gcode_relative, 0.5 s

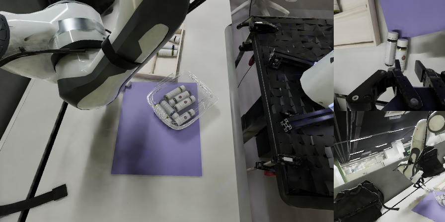R 673 6 66, -13 -42 -90, 24 87 -44, 32. Camera 452 351 566, 3 -45 -89, -100 -7 0

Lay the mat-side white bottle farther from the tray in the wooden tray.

G91 G1 X0.4 Y-0.4 Z0.0 A0.0 B0.1 C0.0 S31.8
